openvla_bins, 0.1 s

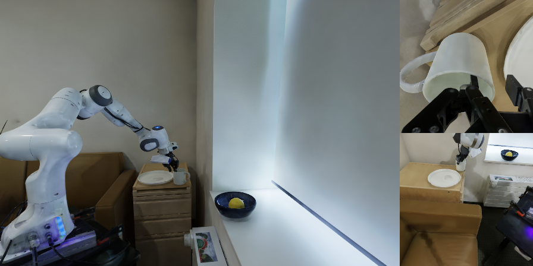R -186 261 1369, 20 85 49, -89 -5 46, 42. Camera 737, 0 -99 -14

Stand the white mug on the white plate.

129 130 129 128 129 128 119
